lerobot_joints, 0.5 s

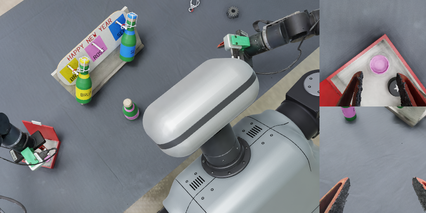R joints 14 80 -23 -35 -30 14, 243 -270 197, 41 58 -70, 81 -59 -1, 68. L joints -23 136 -100 0 91 145, 413 371 45, -34 1 -94, 2 100 0, 37. Camera 90 121 1064, 18 -15 -97, -64 -76 0
{"right_j1.pos": 13.8, "right_j2.pos": 80.3, "right_j3.pos": -23.4, "right_j4.pos": -34.9, "right_j5.pos": -30.2, "right_j6.pos": 13.7, "right_grip.pos": 81, "left_j1.pos": -23.4, "left_j2.pos": 135.8, "left_j3.pos": -100.5, "left_j4.pos": 0.2, "left_j5.pos": 90.6, "left_j6.pos": 145.1, "left_grip.pos": 43}

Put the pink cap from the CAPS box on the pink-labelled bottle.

{"right_j1.pos": 13.8, "right_j2.pos": 80.3, "right_j3.pos": -23.4, "right_j4.pos": -34.9, "right_j5.pos": -30.2, "right_j6.pos": 13.7, "right_grip.pos": 81, "left_j1.pos": -20.5, "left_j2.pos": 135.7, "left_j3.pos": -100.7, "left_j4.pos": 1.8, "left_j5.pos": 87.9, "left_j6.pos": 145.1, "left_grip.pos": 44}
